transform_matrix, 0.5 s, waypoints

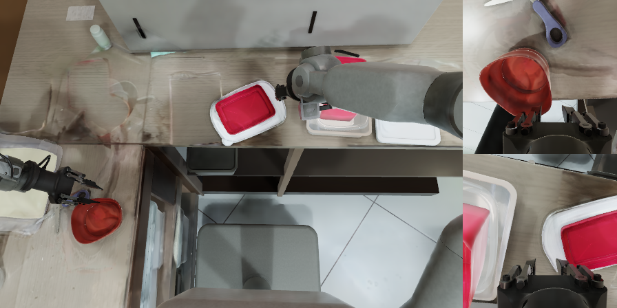R 594 -84 72, 38 11 -92, -18 98 4, 35. L 292 423 95, -9 -49 -86, 99 -9 -5, 35. Camera 148 4 918, 30 7 -95, 2 -100 -7
right matrix: -0.908 -0.182 0.378 0.594 -0.151 0.982 0.109 -0.084 -0.391 0.041 -0.919 0.072; gripper: 0.035
left matrix: 0.056 0.995 -0.085 0.292 0.864 -0.091 -0.495 0.423 -0.500 -0.046 -0.865 0.095; gripper: 0.035

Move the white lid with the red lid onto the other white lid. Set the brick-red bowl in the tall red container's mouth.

right matrix: -0.901 -0.278 0.333 0.597 -0.261 0.961 0.095 -0.078 -0.346 -0.001 -0.938 0.029; gripper: 0.036
left matrix: 0.055 0.995 -0.086 0.291 0.865 -0.091 -0.493 0.424 -0.498 -0.048 -0.866 0.095; gripper: 0.036
